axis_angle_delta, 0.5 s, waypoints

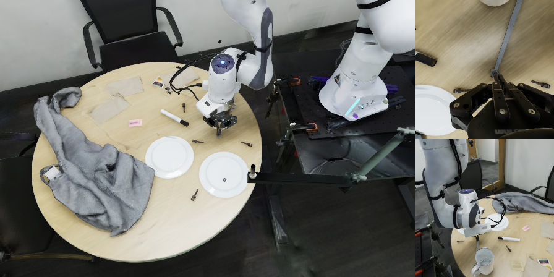R 404 -57 43, 0 0 -100, -95 30 0, 7. Camera 546 524 925, -9 -53 -85, -99 16 0

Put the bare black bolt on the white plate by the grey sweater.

position: -0.4 0.1 4.2; rotation: -0.61 -0.39 -0.69 0.4; gripper: 0.0
